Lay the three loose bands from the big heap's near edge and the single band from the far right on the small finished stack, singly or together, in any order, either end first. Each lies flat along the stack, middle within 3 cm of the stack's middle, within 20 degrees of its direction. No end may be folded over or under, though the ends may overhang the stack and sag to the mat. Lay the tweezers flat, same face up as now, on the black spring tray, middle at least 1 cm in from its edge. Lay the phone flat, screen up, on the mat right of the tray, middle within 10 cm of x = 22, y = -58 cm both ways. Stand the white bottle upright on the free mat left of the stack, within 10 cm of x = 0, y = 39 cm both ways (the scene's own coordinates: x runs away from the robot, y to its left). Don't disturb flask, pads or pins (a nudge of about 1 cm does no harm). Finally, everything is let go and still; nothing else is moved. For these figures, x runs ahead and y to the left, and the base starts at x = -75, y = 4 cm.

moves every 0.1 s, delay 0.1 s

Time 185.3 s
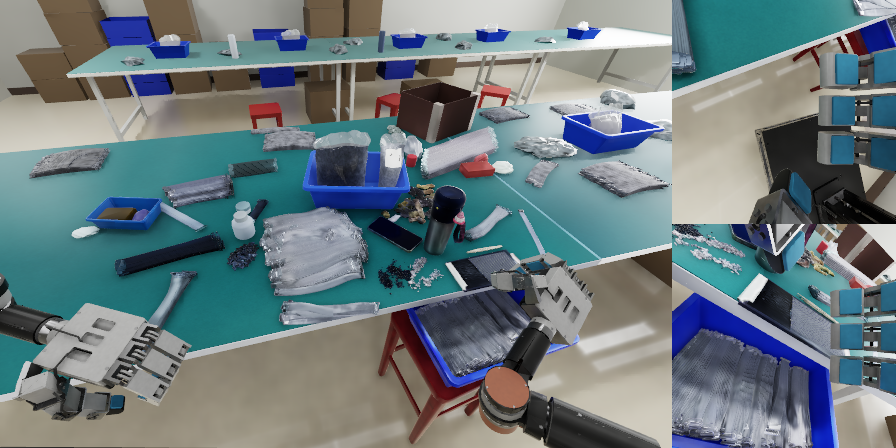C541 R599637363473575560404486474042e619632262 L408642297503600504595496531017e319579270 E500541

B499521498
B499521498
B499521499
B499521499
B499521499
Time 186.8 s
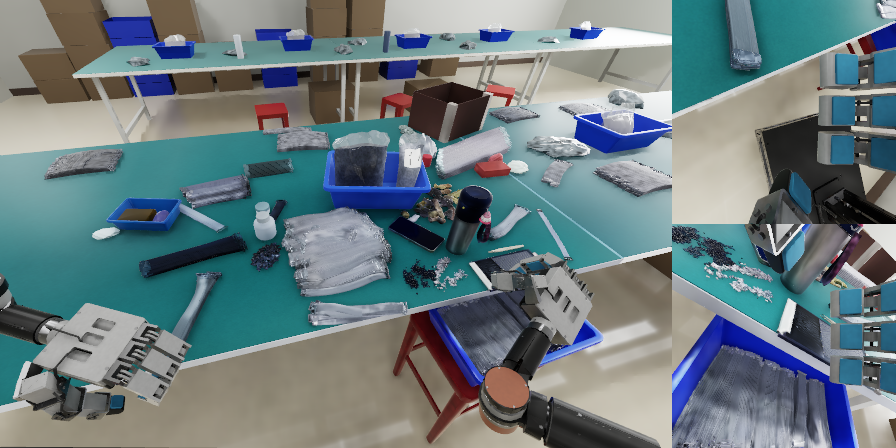C541 R609636363474575561404486476042e628631262 L417641300503600504595496530017e327578274 E500541

B500521499
B500521499
B500521499
B500521499
B500521499
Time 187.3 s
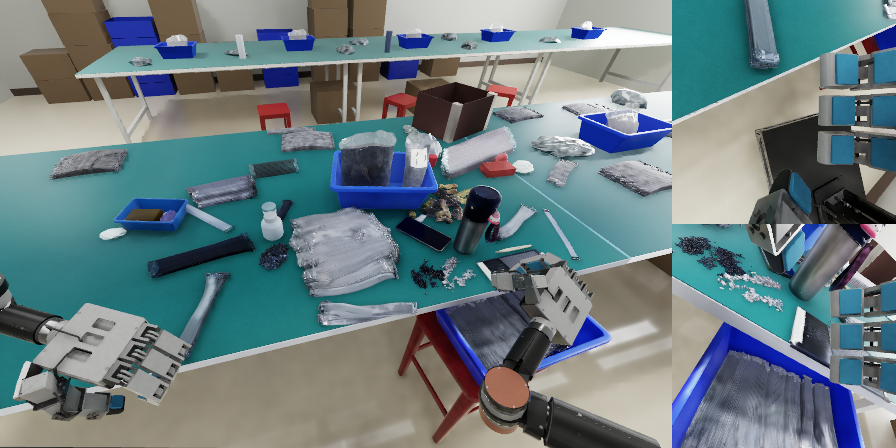C541 R603636362474575561404486476042e623630261 L412640298503600504595496530017e322578272 E500541

B501521498
B501521498
B501521499
B501521499
B501516499
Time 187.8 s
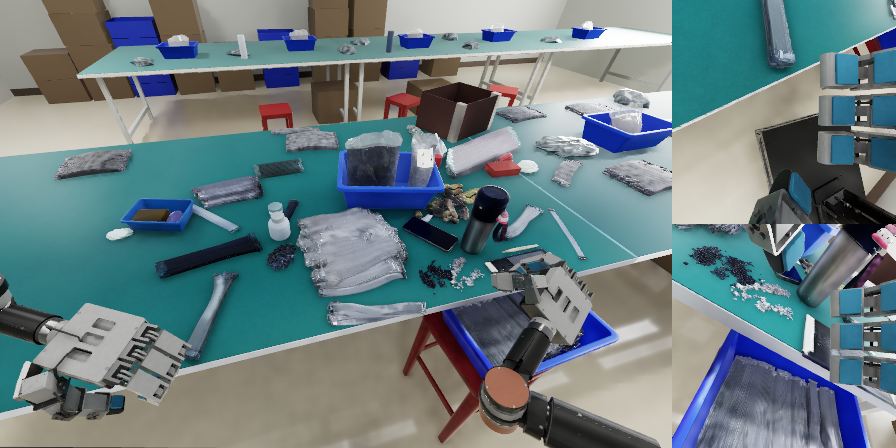C541 R602638362473575560404486474042e623632262 L412642296503600504595496531017e323580269 E500541

B501511499
B501507499
hold
hold
hold
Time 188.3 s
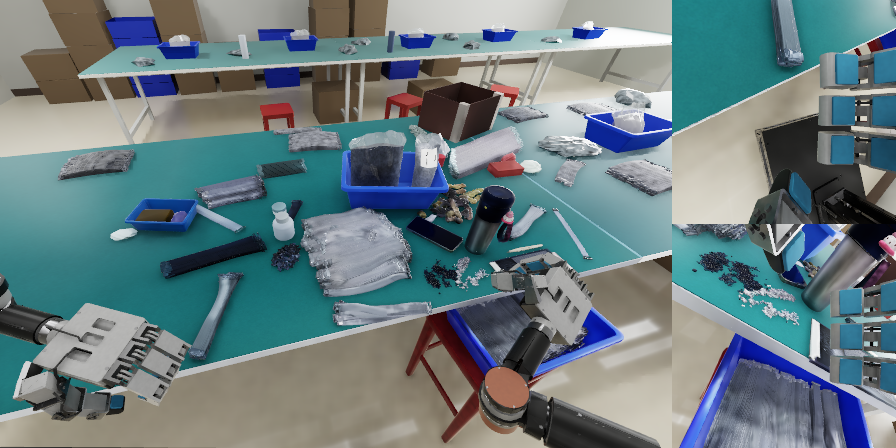C541 R600638360474575561404486475042e620633259 L409643296503600504595496530017e319580270 E500541

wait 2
R494501499499498499500
R488502499498496497500
R486502500498495497500
R486501500498494497500
R486501499498494497500
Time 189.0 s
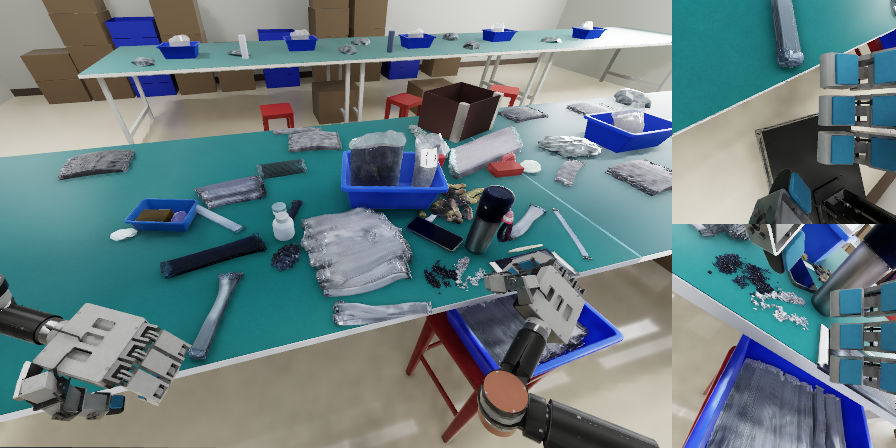C541 R595639360473578557405489470042e620633259 L409643296503600504595496530017e319580270 E500541

R489501499499496498500
R489502500498496498495
R487502500498495497495
R487501500498495497500
R487502499498495497500
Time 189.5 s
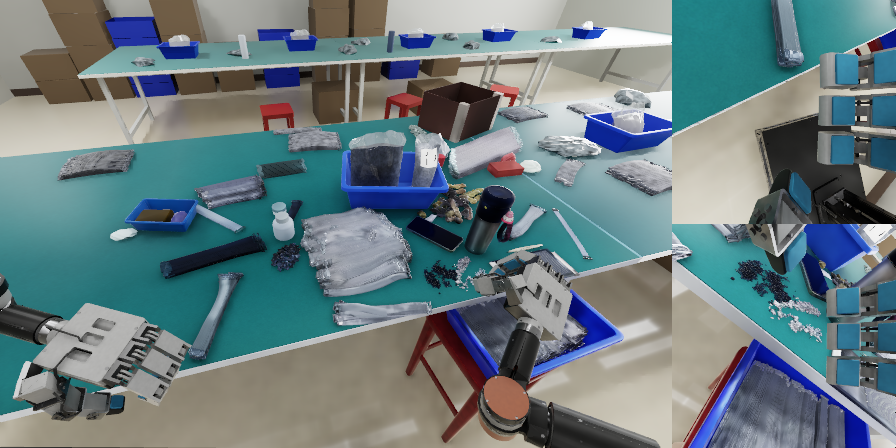C541 R589640360472581551408492462036e621632260 L409643296503600504595496530017e319580270 E500541

R486502499498494497500
R489501500499495497500
R489501500499496498500
R487502500498495497500
R486501500498494497500
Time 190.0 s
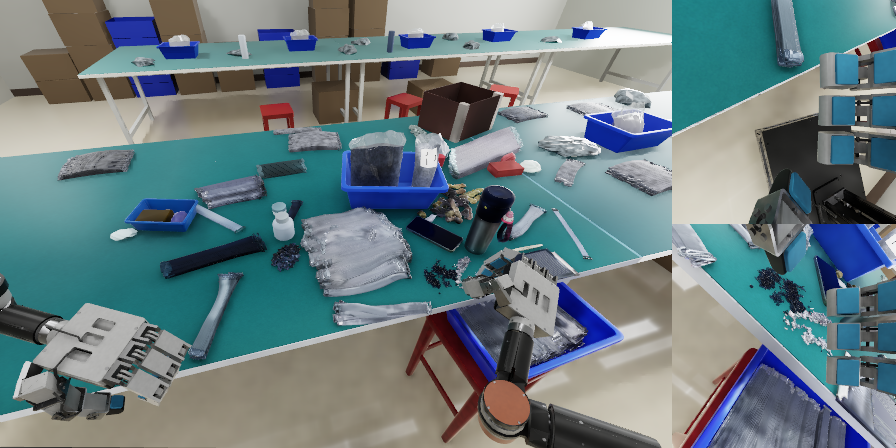C541 R582641360472584546412496453036e621632260 L409643296503600504595496530017e319580270 E500541

R487501499498495497500
R487501499498495497500
R488501500499495498500
R489501500499496498495
R487502500498495497495
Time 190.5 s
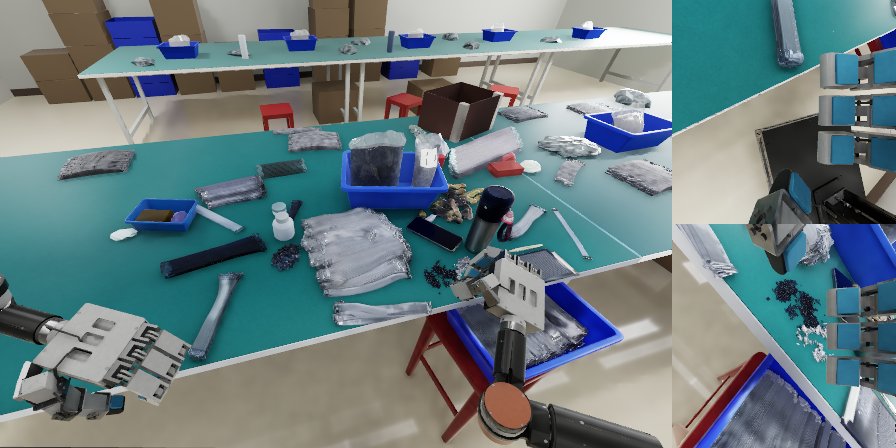C541 R575642360472587540416499445036e622631261 L409643296503600504595496530017e319580270 E500541

R486502500498494497500
R487501500498495497500
R487501499498495497500
R488501499499496498500
R489501500498496498500
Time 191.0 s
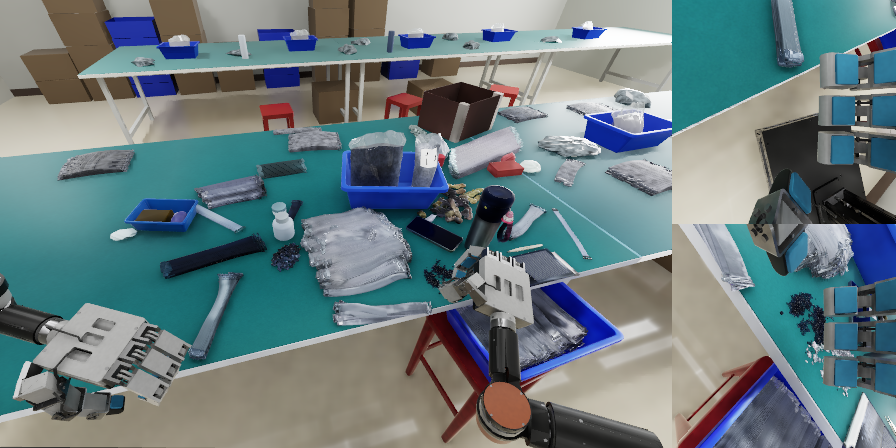C541 R568643359473590535422501437030e622631263 L409643296503600504595496530017e319580270 E500541

R487502500498495497500
R486501500498494497500
R486501500498494497500
R487501500498495497500
R489501500499496498500
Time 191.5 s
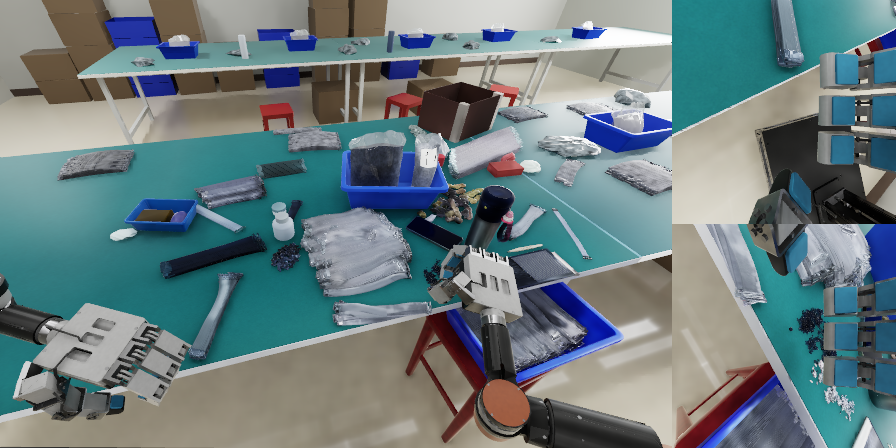C541 R561644359475593528429502430030e621630265 L409643296503600504595496530017e319580270 E500541

R488501499499496498496
R487502499498495497500
R486501500498494497500
R487501500498495497500
R487501500498495497500
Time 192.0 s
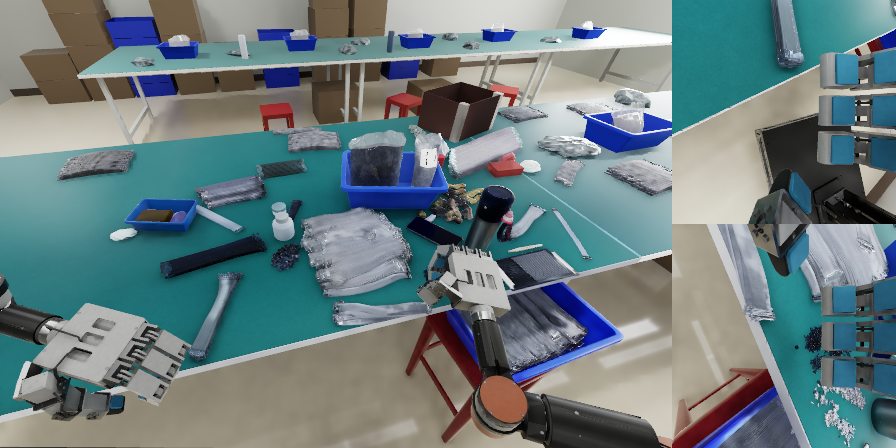C541 R554644359478595523436503424026e621629267 L409643296503600504595496530017e319580270 E500541

R488501500499495498500
R489501500499495498500
R487502500498495497500
R486501500498495497500
R486501499498495497500
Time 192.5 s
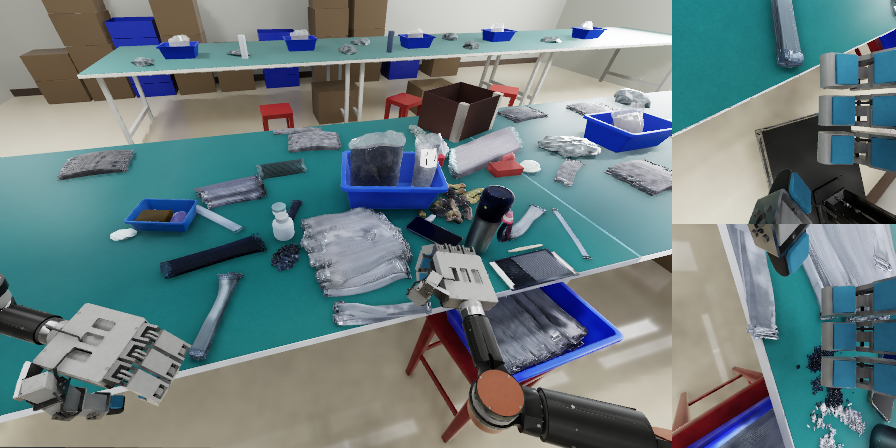C541 R547645359481597518443504418026e620628270 L409643296503600504595496530017e319580270 E500541

R486501499498495497500
R489501500499496498500
R489501500499495498495
R487501500498495497495
R486501500498495497500
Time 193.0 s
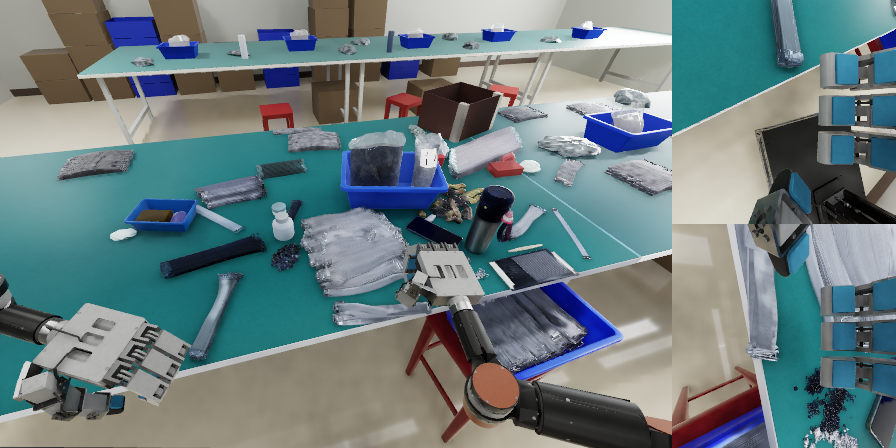C541 R540646359484598513451504413022e618626273 L409643296503600504595496530017e319580270 E500541

R485501500498494498500
R487501500498495497500
R490501500498496497500
R488501499498495498500
R487501500499495498500
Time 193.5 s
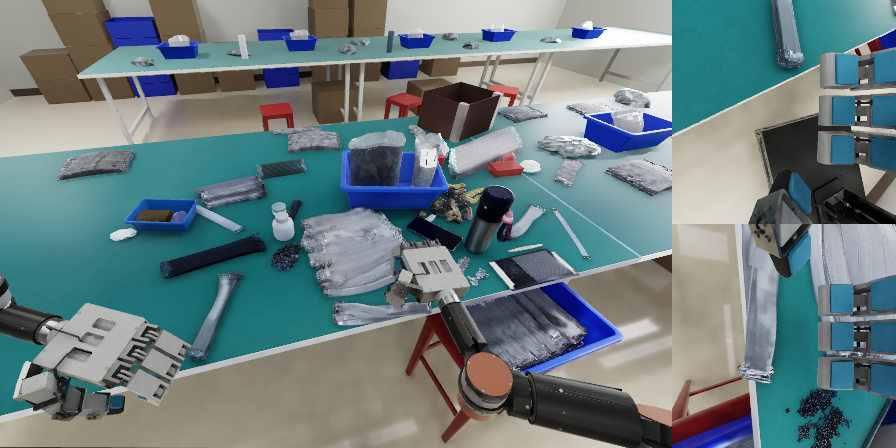C541 R533647359489599507460502408019e616624276 L409643296503600504595496530017e319580270 E500541

R486501500499495497500
R486501500498495497500
R486501500498495497500
R489501500498495498500
R488501500498495498496
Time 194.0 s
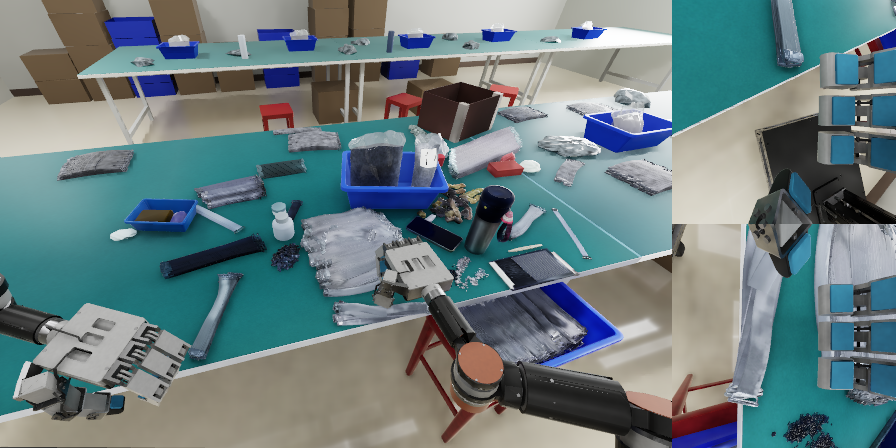C541 R526648359493600503469501405019e613622280 L409643296503600504595496530017e319580270 E500541

R487501500499495497500
R486501499499495497500
R488501500498496497500
R489501500498496498500
R490500500499496498500
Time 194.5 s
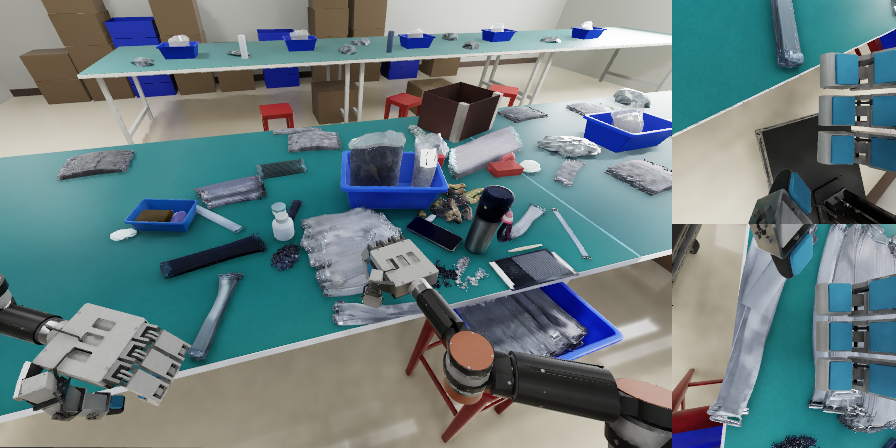C541 R520649358498600499478499402015e610619283 L409643296503600504595496530017e319580270 E500541

R492500500499497498500
R492500500499497499500
R493501500499497499500
R494501500499497498500
R494500500
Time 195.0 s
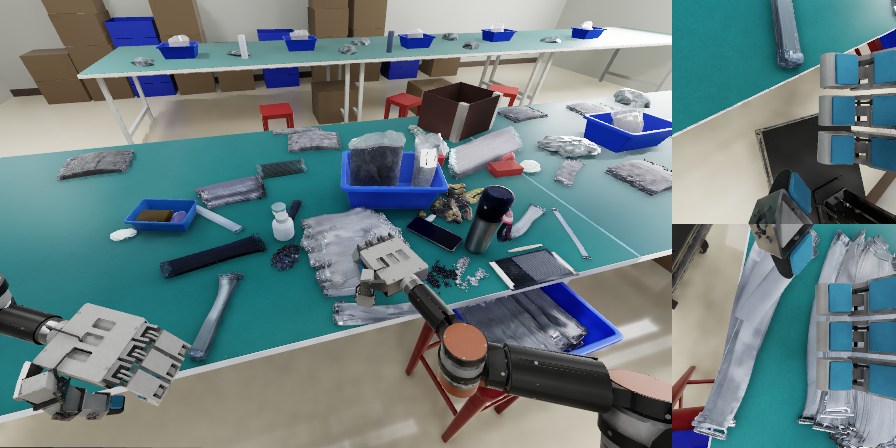C541 R516649358501600497484497401015e608617285 L409643296503600504595496530017e319580270 E500541

R494500500499498499500
R495501500
R495500500500498499500
R496500499
R497500500499499499500
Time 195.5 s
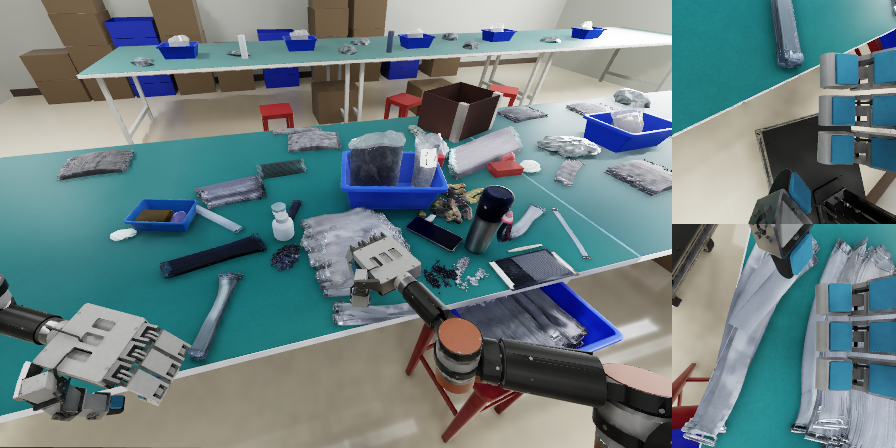C541 R513650358503600496487497401015e606616287 L409643296503600504595496530017e319580270 E500541

R497501500
R496500500500499500500
R497500500
R498500500500499499500
R497500500e500495505
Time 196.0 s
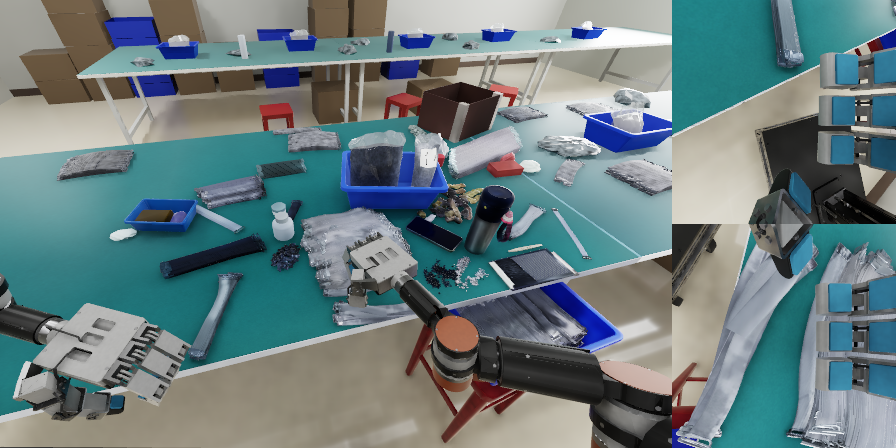C541 R511650358505600495489496401015e605615287 L409643296503600504595496530017e319580270 E500541

R497500500499499500500e500495505
R498500500500498499500
R498500500
R498500501
R498500500499499499500
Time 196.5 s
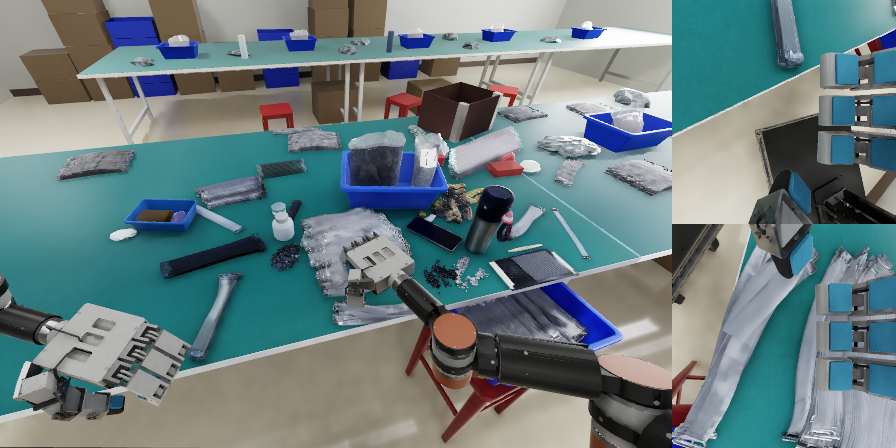C541 R510650358506600495491496401015e605614289 L409643296503600504595496530017e319580270 E500541

R498500500
R497500500
R498500500
hold
hold
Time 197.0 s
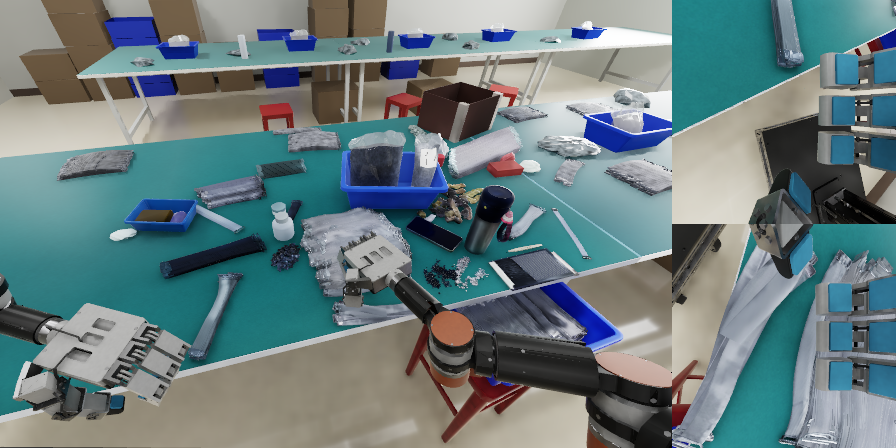C541 R509650358507600494492495400015e604613289 L409643296503600504595496530017e319580270 E500541

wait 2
R499505499500497500500e502500500
R497514498499494499500e503501500
R499517498499495498500e502501499
R500509499e501501499
R501502500
hold
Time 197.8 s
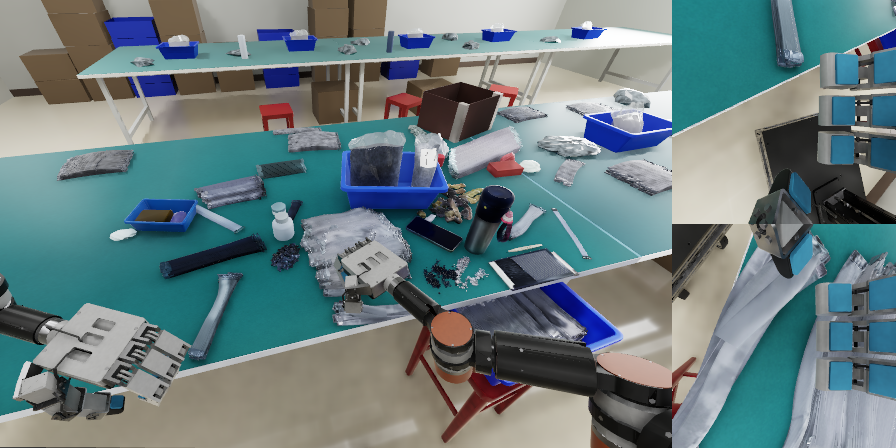C541 R508655358508599494498494400016e605613289 L409643296503600504595496530017e319580270 E500541

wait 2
R500501500
R500502500
R500503501
R500503501
hold
R500501500
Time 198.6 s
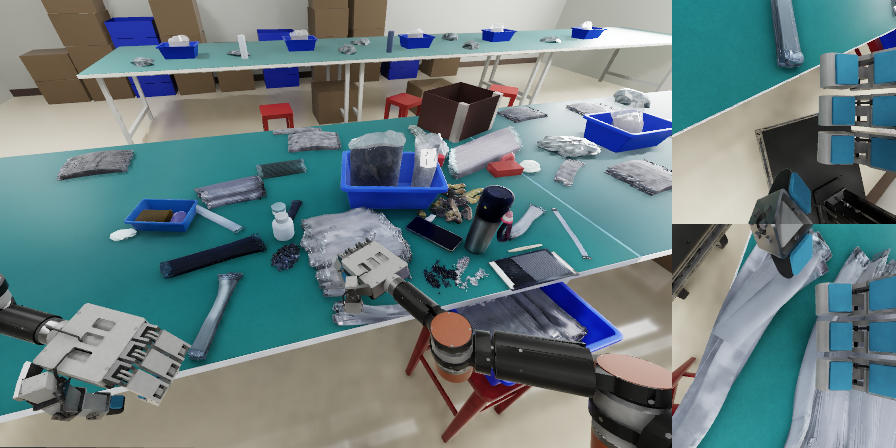C541 R508656358508599494498494400016e605613289 L409643296503600504595496530017e319580270 E500541

R500502500
R500503499
R500503499
R500503500
hold
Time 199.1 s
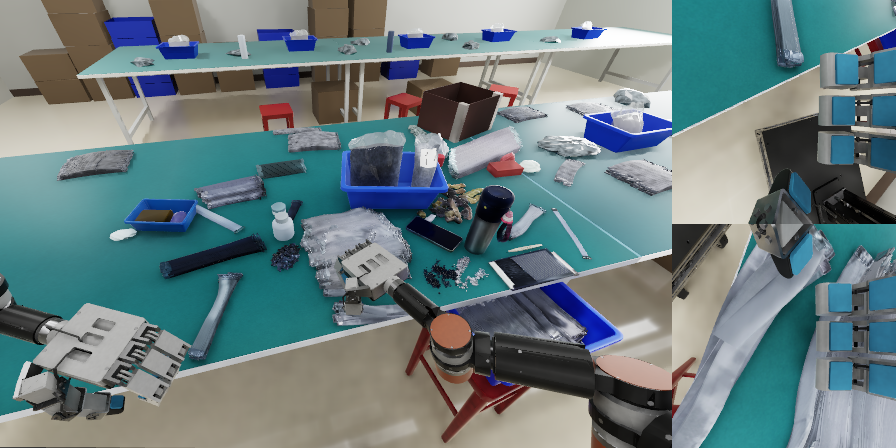C541 R508657358508599494498494400016e605614289 L409643296503600504595496530017e319580270 E500541

R500501500
R499502500
R499502500
R500502500
hold
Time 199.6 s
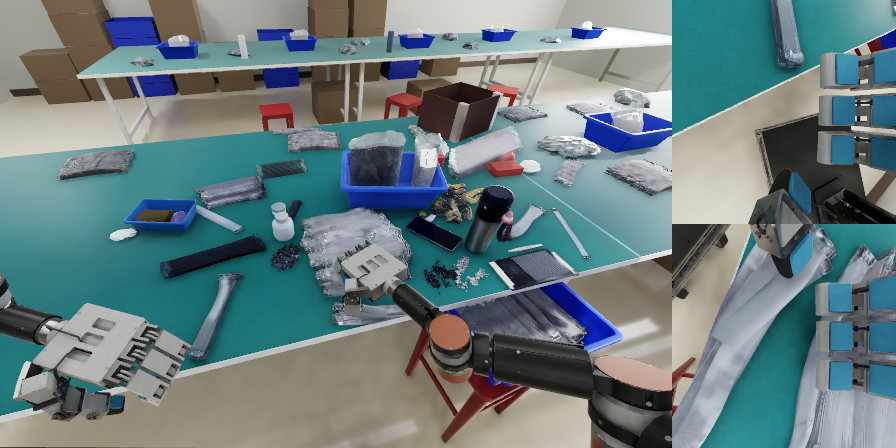C541 R508658358508599494498494400016e604614288 L409643296503600504595496530017e319580270 E500541

R500502500
hold
R500502500
hold
R500502500
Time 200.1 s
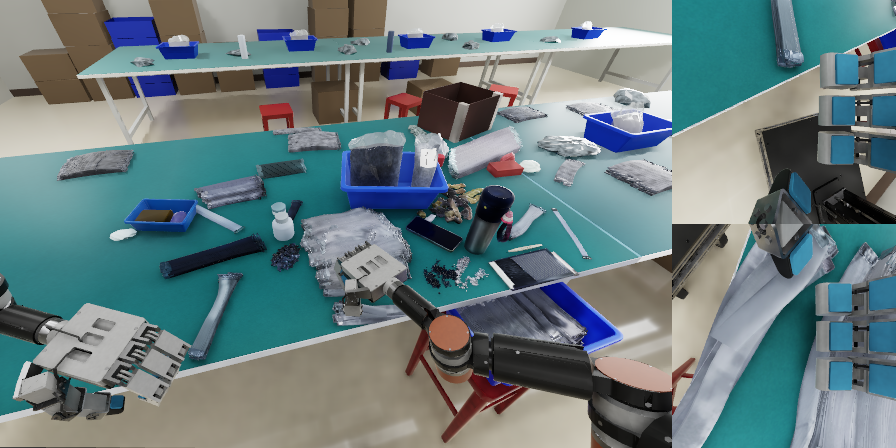C541 R508659358508599494498494400016e604614288 L409643296503600504595496530017e319580270 E500541

hold
R500502500
R500502500
R500500500
hold
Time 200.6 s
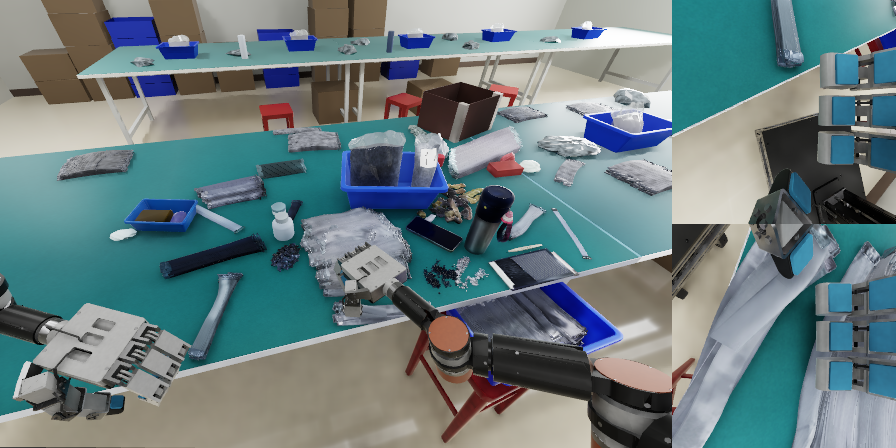C541 R508659358508599494498494400015e604614288 L409643296503600504595496530017e319580270 E500541

hold
hold
R500501500
R500502500
R500502500500500500484
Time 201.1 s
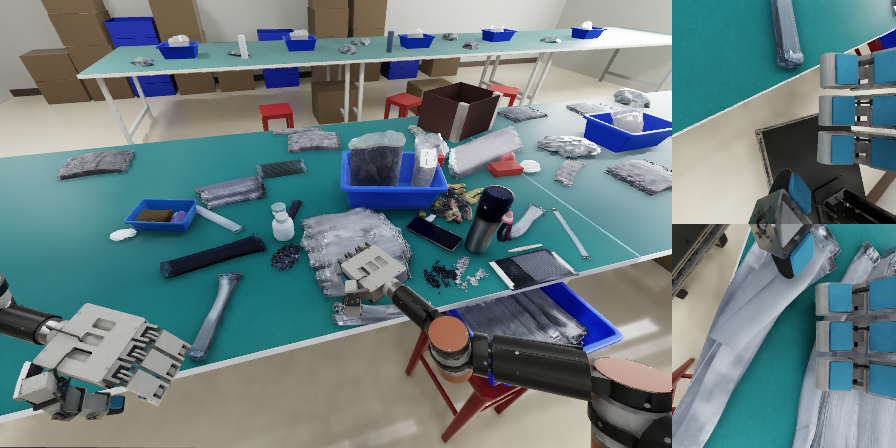C541 R508659358508599494498494400015e604614288 L409643296503600504595496530017e319580270 E500541

R500501500500500500484
hold
hold
hold
R501498500
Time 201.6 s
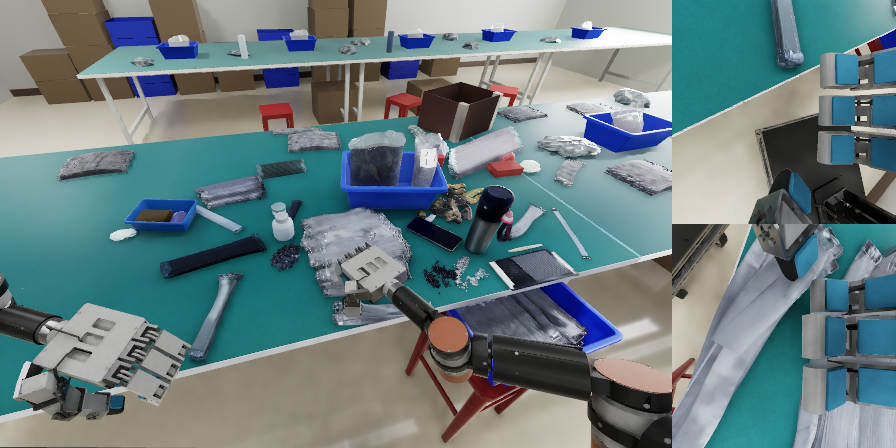C541 R508660358508599494498494400000e604614288 L409643296503600504595496530017e319580270 E500541

R502495500
R503491500
R503489500
R502485500
R502481500
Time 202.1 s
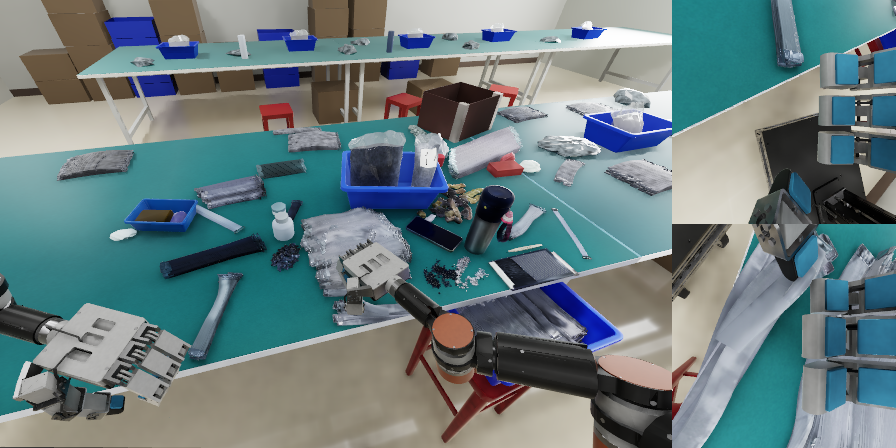C541 R509656357509599494498494400000e606614289 L409643296503600504595496530017e319580270 E500541

R501488500
R500496500
hold
hold
hold
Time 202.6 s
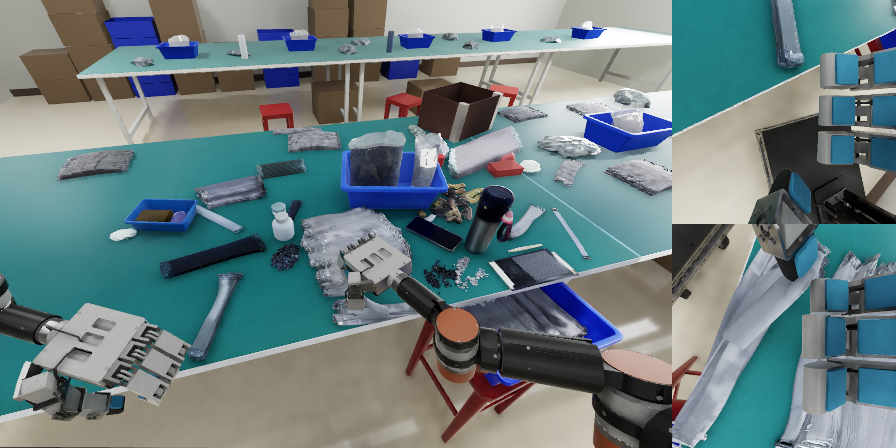C541 R509652357508599494498494400000e607612290 L409643296503600504595496530017e319580270 E500541

hold
R505490501
R511481500
R511476500
R509475501
R504472501
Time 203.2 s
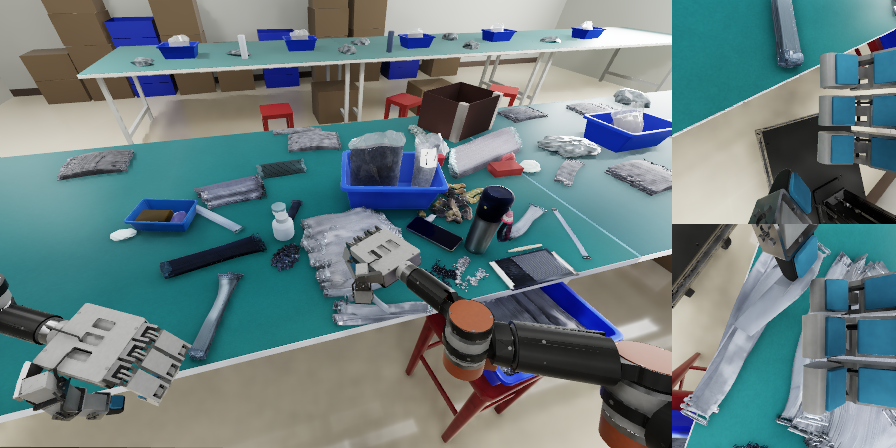C541 R513644357509599494498494400000e610609292 L409643296503600504595496530017e319580270 E500541

R500470501e498494504
R495469502e491495504
R491470500
R492468501
R493468501
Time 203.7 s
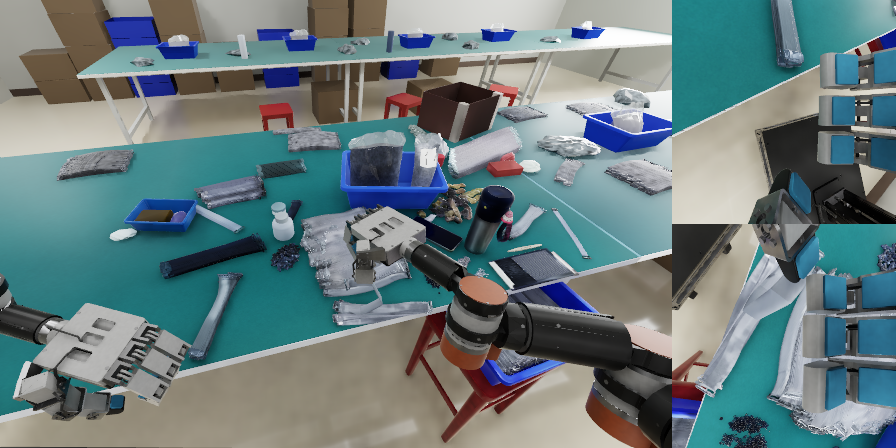C541 R512628358509599494498494400000e609604296 L409643296503600504595496530017e319580270 E500541

R496467501e489493504
R499467501e489496502
R503470500
R509470501
R512482501e502501500
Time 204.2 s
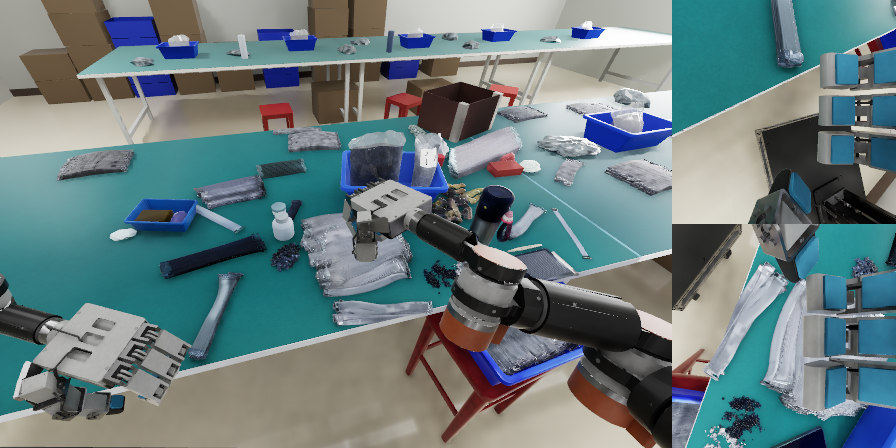C541 R513612359509599494498494400000e606599300 L409643296503600504595496530017e319580270 E500541

R513492501e501512494
R512497499
R513497500
R511498501
R511499500e501510494
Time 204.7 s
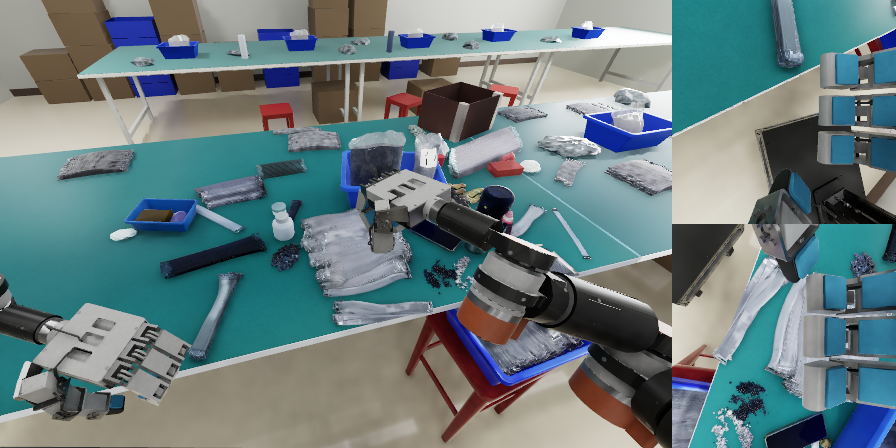C541 R519607359508599494498494400000e609600299 L409643296503600504595496530017e319580270 E500541

R513499500e501513492
R512500499
R513500500
R511500501
R512500501e502509494
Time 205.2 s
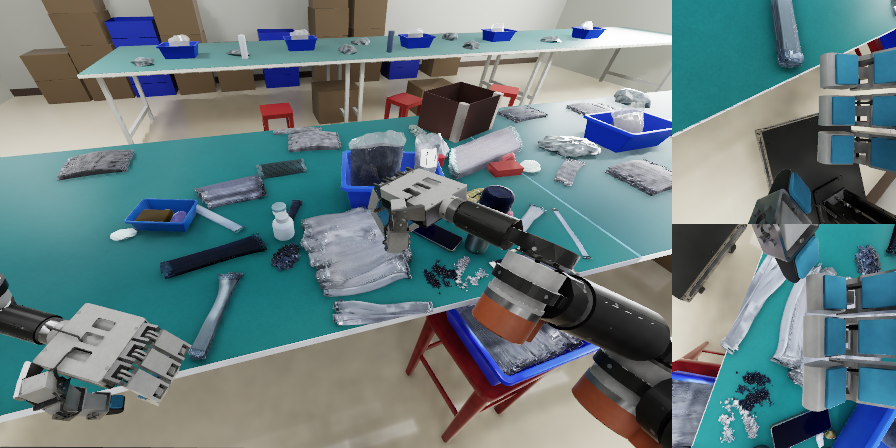C541 R526607359508599494498494400000e612604297 L409643296503600504595496530017e319580270 E500541

R514500500e502511493
R512500499
R514500501
R512500501
R511500500e500508494
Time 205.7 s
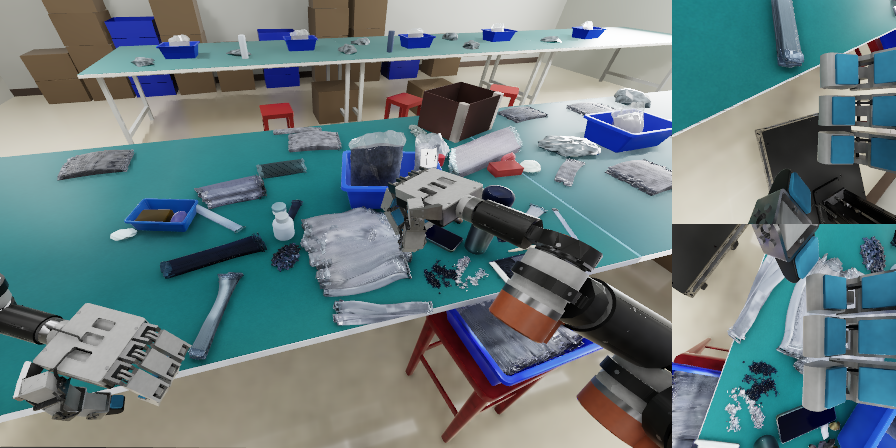C541 R533607359508599494498494400000e615607295 L409643296503600504595496530017e319580270 E500541

R511500500e499510493
R509500499
R510500500
R509500500
R508500500
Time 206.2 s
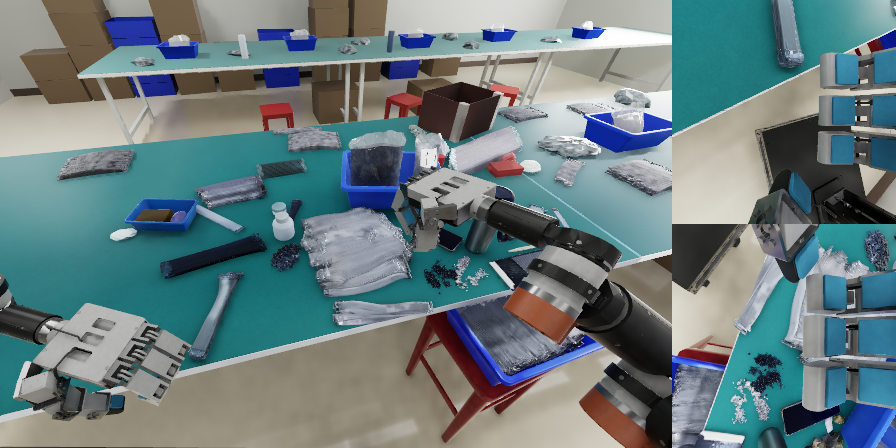C541 R538607359508599494498494400000e617609293 L409643296503600504595496530017e319580270 E500541

R506500501
R505500501e499504497
R506500500e499504497
R505500499
R505500500
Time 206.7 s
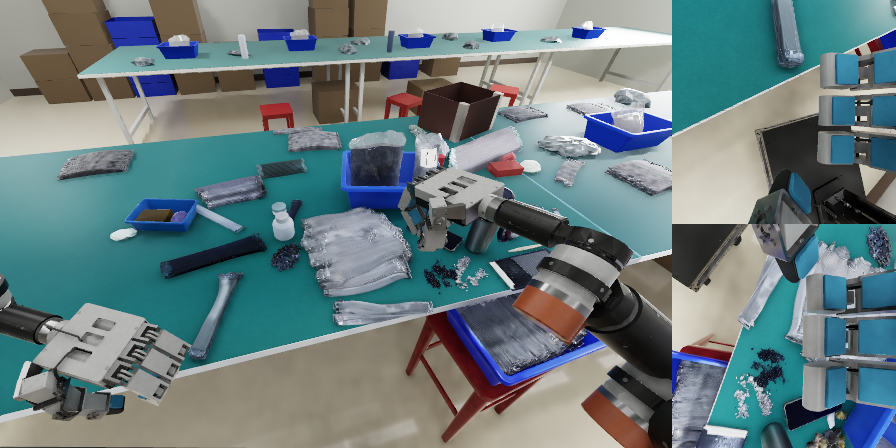C541 R542607359508599494498494400000e618610292 L409643296503600504595496530017e319580270 E500541

R505500500
R504500500
R504500500
R503500500
R502500500
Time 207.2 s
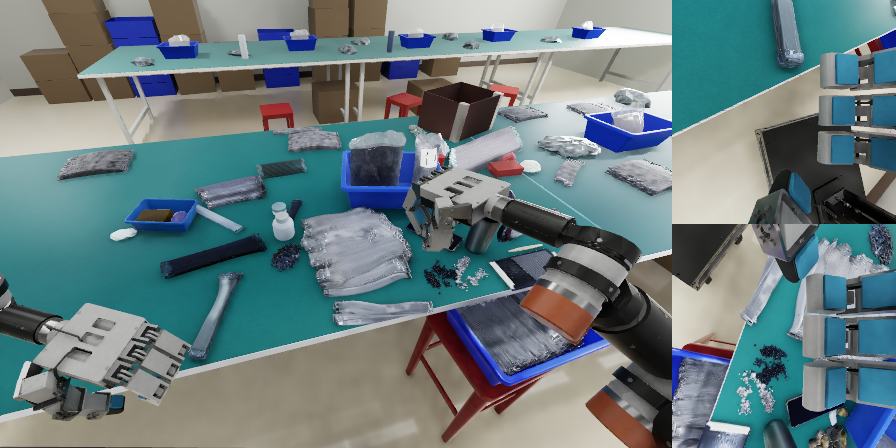C541 R544606359508599494498494400000e620610291 L409643296503600504595496530017e319580270 E500541

R502500500
R502500500
R502500500
R503500500
R503500500
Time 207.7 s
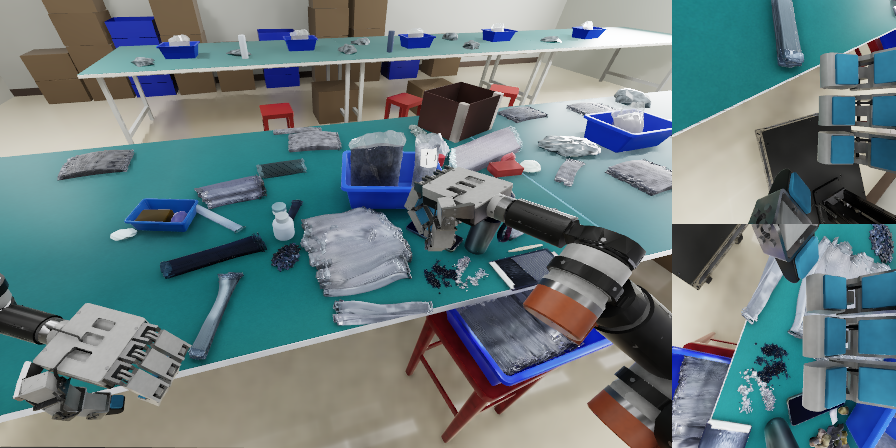C541 R545606359508599494498494400000e621610291 L409643296503600504595496530017e319580270 E500541

R502500500
R502500500
R502500500
R503500500
R503500500
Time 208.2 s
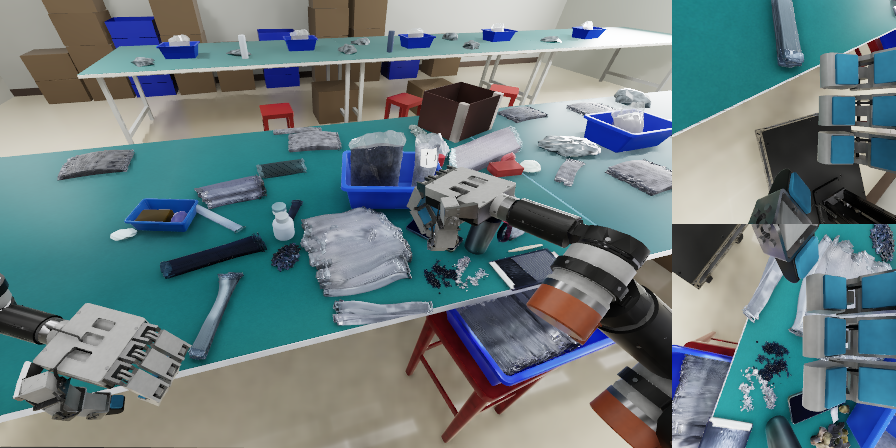C541 R546606359508599494498494400000e622610291 L409643296503600504595496530017e319580270 E500541

R502500500
R501500500
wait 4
R500501501e500500500
R499505504500502501500e500501499
R497510507499505503500e500503497
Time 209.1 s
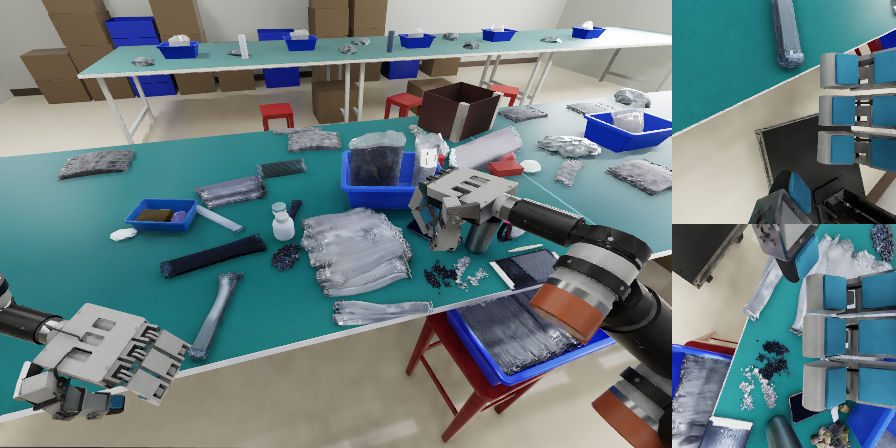C541 R547607360508600494498494400000e623611290 L409643296503600504595496530017e319580270 E500541

R496515510499507503500e499504496
R494519512500507503500e498505495
R491523513500507504500e499506494
R489527511501507504500e498507493
R487530508502505503500e498508492
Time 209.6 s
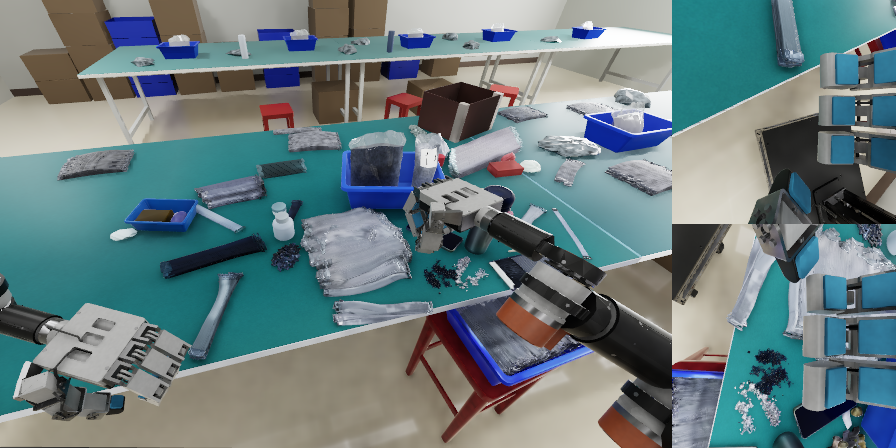C541 R543616366498600493485493401000e622613288 L409643296503600504595496530017e319580270 E500541

R485533505502503502500e498508492
R482536500502501501500e498508492
R480539495502498500500e498508491
R480541490501496500500e498508491
R481541485501495499500e499508491
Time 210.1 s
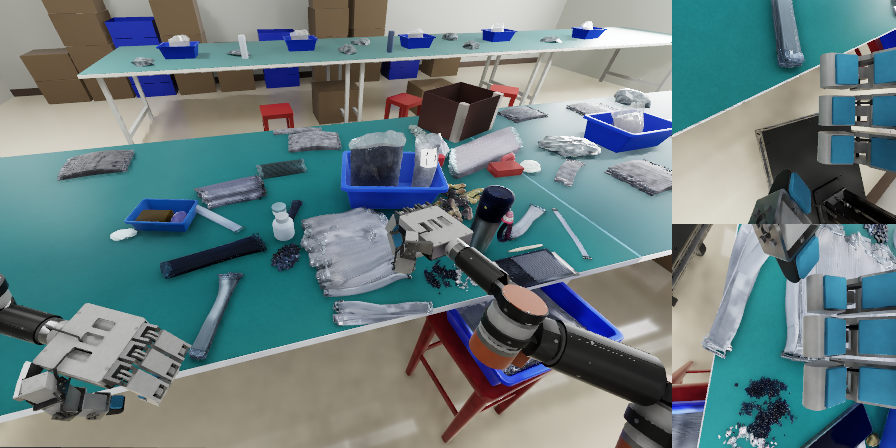C541 R533634366493600497483496401000e621617284 L409643296503600504595496530017e319580270 E500541

R482540483500494498500e498507492
R484538482499494498500e498506493
R487532483499495499500e499505494
R492525486499496499500e500503496
R496515491e500502498
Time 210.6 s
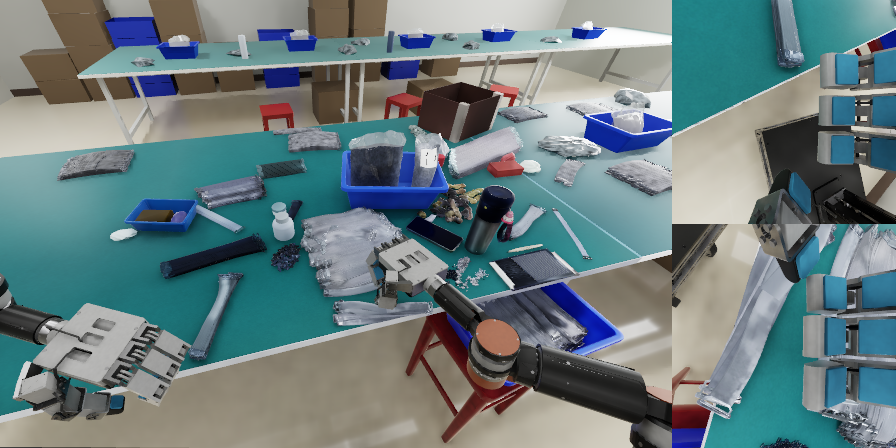C541 R524652357495600495493495400000e620621280 L409643296503600504595496530017e319580270 E500541

R499506497e500501499
R500502499
hold
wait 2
R500501501500501499514
R500502501500502500514
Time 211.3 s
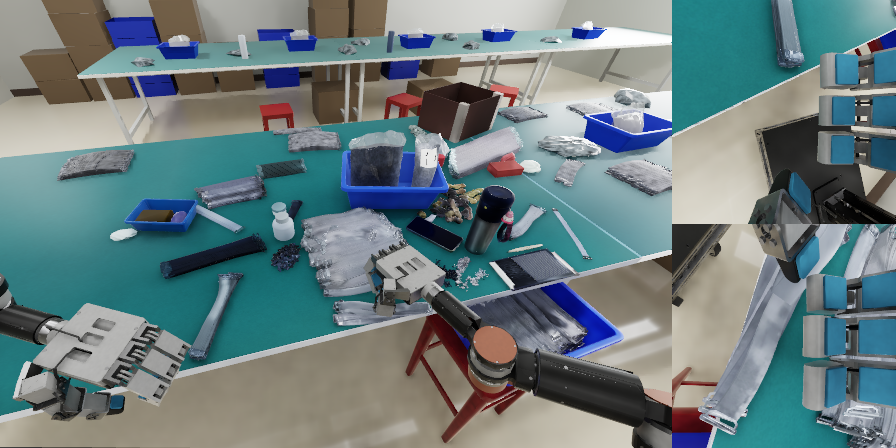C541 R524655356496600495494495400001e620621279 L409643296503600504595496530017e319580270 E500541

R499502500500502500510
R500503501
R499503501500502500500
R499503501500503500500
R499502500
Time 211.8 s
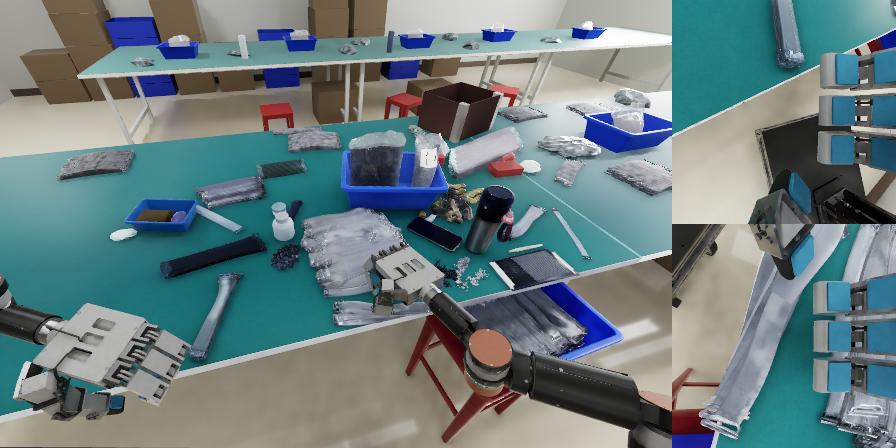C541 R523656356496600495490495401012e618622279 L409643296503600504595496530017e319580270 E500541

hold
R500502500
R500503500
R500503500
R500503500
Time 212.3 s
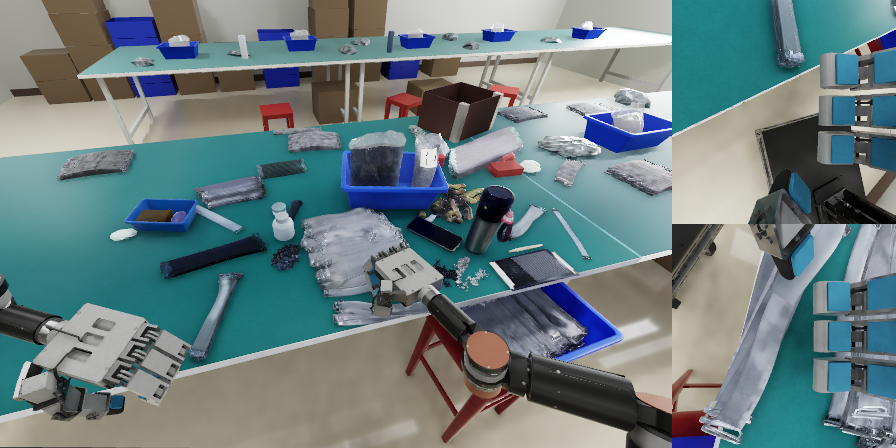C541 R523657356496600495489495401012e618622279 L409643296503600504595496530017e319580270 E500541

R500503500
hold
R500501500
R500502500
R500502500
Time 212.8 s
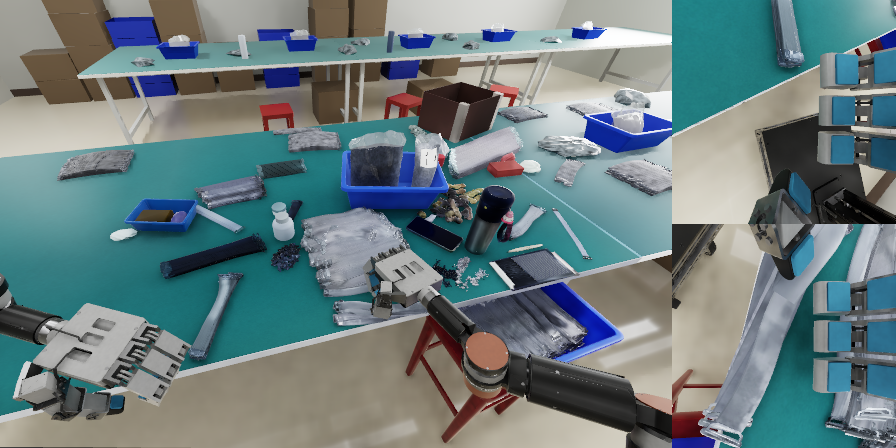C541 R523658356496600495489495401012e618622278 L409643296503600504595496530017e319580270 E500541

R501502500
R500502500
R500502501
R500502500
hold
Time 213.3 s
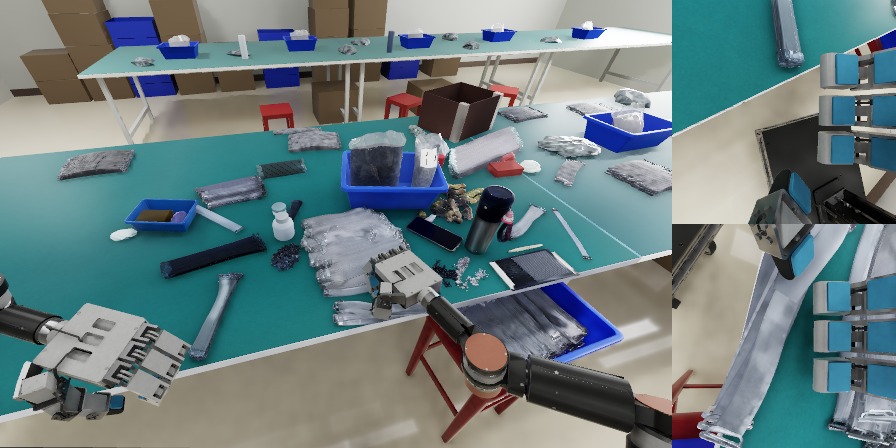C541 R523659356496600495489495401012e617623278 L409643296503600504595496530017e319580270 E500541

R500502500
R500502500
R500500500
hold
hold
